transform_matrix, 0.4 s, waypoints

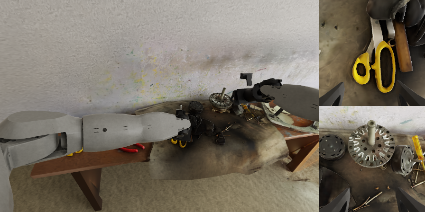R 750 -327 196, 66 8 -74, 11 -99 0, 59. L 623 -31 70, 46 -8 -88, -16 -99 1, 66. Base. Camera 154 61 693, 74 0 -67, 0 -100 0
right matrix: 0.740 0.111 0.663 0.750 0.081 -0.994 0.076 -0.327 0.667 -0.003 -0.745 0.196; gripper: 0.059
left matrix: 0.872 -0.165 0.461 0.623 -0.143 -0.986 -0.082 -0.031 0.468 0.005 -0.884 0.070; gripper: 0.066
base: 0.000 0.000 0.000

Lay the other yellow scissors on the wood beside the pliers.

right matrix: 0.741 0.109 0.662 0.750 0.079 -0.994 0.076 -0.327 0.667 -0.004 -0.745 0.196; gripper: 0.060
left matrix: 0.883 -0.092 0.461 0.622 -0.078 -0.996 -0.048 -0.043 0.463 0.007 -0.886 0.065
